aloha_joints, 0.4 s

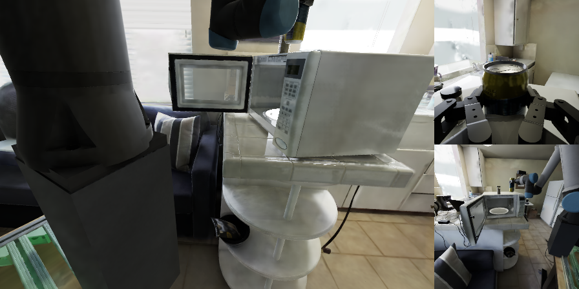R joints -205 -68 133 -241 -98 1, 564 -153 1021, 84 -54 -8, -55 -84 0, 53. Camera -123 -258 857, 80 42 -43, 48 -88 4
[-3.577, -1.179, 2.324, -4.206, -1.712, 0.014, 0.63]

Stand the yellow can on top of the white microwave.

[-3.630, -1.079, 2.229, -4.191, -1.694, 0.017, 0.16]
